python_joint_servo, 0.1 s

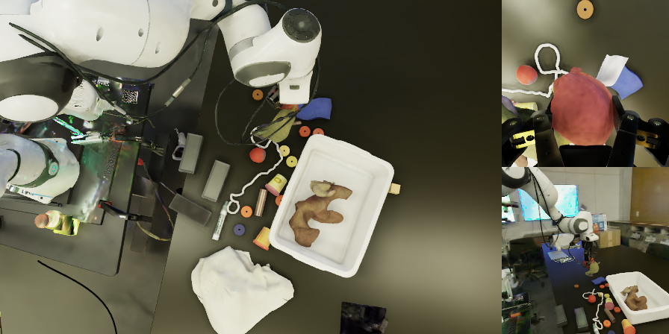R joints 35 36 -9 -98 5 136 59, 605 309 211, 3 -1 -100, 57 82 1, 60. Camera 568 -47 1139, -3 15 -99, 98 18 0
arm.servo_j([0.619, 0.634, -0.161, -1.718, 0.094, 2.365, 1.027])
arm.gripper.move(0.060)

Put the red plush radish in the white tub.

arm.servo_j([0.470, 0.710, -0.091, -1.594, -0.016, 2.371, 0.495])
arm.gripper.move(0.020)
